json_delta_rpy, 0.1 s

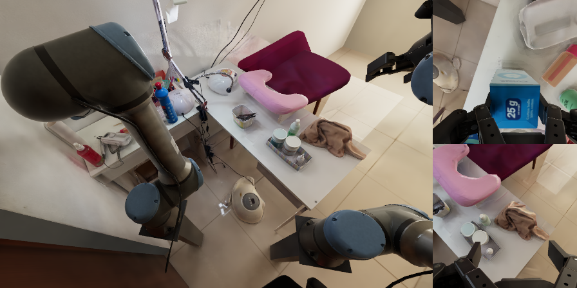R 369 -370 434, 49 0 -87, -1 -100 0, 87. L 435 582 98, -1 0 -100, 35 94 0, 55. Camera -118 2 763, 56 16 -82, 16 -98 -8

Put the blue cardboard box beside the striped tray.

{"left": {"position": {"x": -1.3, "y": 0.2, "z": 9.8}}}
